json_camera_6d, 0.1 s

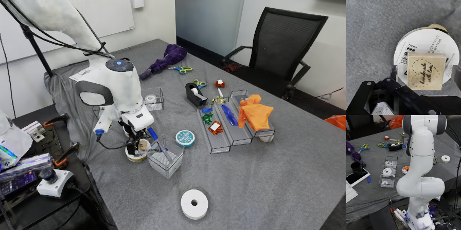R -128 121 716, 3 74 68, 11 -68 73, 81. Camera 606, -4 -74 -68
{"arm": {"position": [-0.128, 0.121, 0.716], "rotation": [-0.994, -0.048, 0.100, 0.106, -0.676, 0.729], "gripper": 0.081}}

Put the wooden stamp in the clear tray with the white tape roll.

{"arm": {"position": [-0.128, 0.122, 0.715], "rotation": [-0.994, -0.041, 0.102, 0.103, -0.676, 0.730], "gripper": 0.080}}
